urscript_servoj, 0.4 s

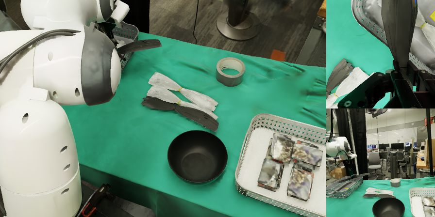R joints 27 26 9 -102 -12 129 79, 551 358 131, 6 -8 -99, 61 80 -3, 12. Camera 10 -227 961, 45 32 -83, 58 -82 0
servoj([0.4694, 0.4515, 0.1528, -1.7886, -0.2096, 2.2489, 1.3764])
rq_move(217)

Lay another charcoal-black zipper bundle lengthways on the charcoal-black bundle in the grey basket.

servoj([0.5172, 0.7572, 0.2859, -1.4167, -0.2826, 2.1420, 0.8228])
rq_move(249)
